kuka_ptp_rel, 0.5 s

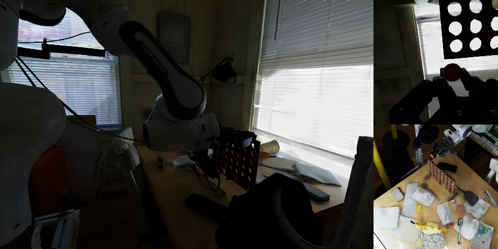R joints 87 28 -73 -143 -160 130 -158, 627 65 267, 99 -6 -8, 7 99 10, 32. Camera 182 -374 431, 43 88 -22, 90 -43 2

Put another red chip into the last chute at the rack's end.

PTP_REL {A1 0.66, A2 8.94, A3 -0.13, A4 1.43, A5 0.61, A6 0.99, A7 7.65}
GRIP(0.0)
